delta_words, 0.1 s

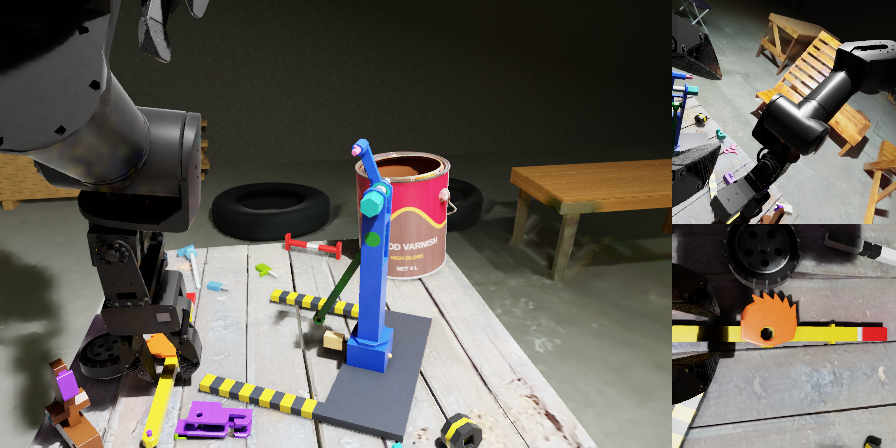R -218 450 513, -2 97 25, 99 -1 11, 35. L -182 41 618, 30 50 -81, -68 71 18, 64. Camera 467, 0 41 91, 100 0 0

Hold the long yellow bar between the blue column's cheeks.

R right 0 tipaway 0 close 35 L right 0 tipaway 0 open 1
